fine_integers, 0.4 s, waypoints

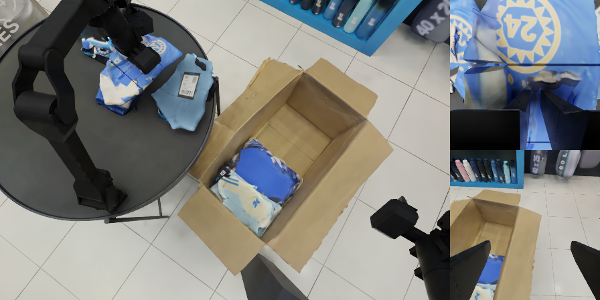R 347 -308 286, 76 0 -65, 2 -100 3, 86. L 373 445 137, 7 -3 -100, -17 -98 2, 7. Camera 147 0 753, 21 14 -97, 55 -84 0
34710,-30788,28608,28403,450,13049,8559,37298,44491,13702,31020,-2674,1088,720

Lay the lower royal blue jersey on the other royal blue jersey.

34727,-30760,28620,28454,393,12975,8589,37530,54699,9434,31118,3492,1189,0
